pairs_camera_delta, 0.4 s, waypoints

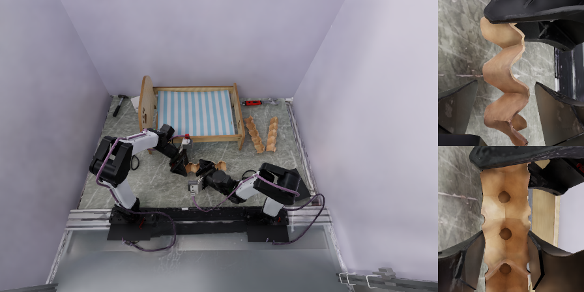R -89 97 978, -77 -37 51, 1 -81 -58, 51. L -157 108 978, 78 53 34, 2 51 -86, 76. Camera 974, 6 -51 -86

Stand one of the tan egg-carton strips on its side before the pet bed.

R: position x=+0 y=+1 z=+0 rotation rx=+0.1 ry=+0.0 rz=+0.1 grip=-3 | L: position x=-1 y=+1 z=+1 rotation rx=-0.3 ry=-0.1 rz=-0.2 grip=-36
